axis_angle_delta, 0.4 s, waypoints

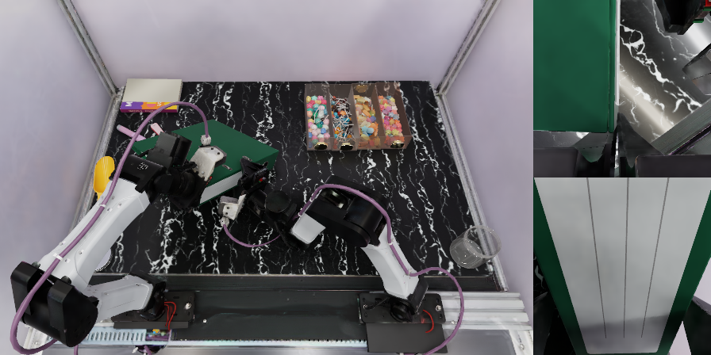R 337 106 97, 66 75 0, 34 -30 89, 86. L 219 196 166, 35 -32 -88, -67 -74 0, 2. Camera -176 9 949, 51 2 -86, 1 -100 -2

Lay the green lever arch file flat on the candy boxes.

right position: 0.8 0.1 -0.1; rotation: -0.40 0.05 -0.91 0.7; gripper: 8.7
left position: 0.0 0.0 0.0; gripper: 0.0
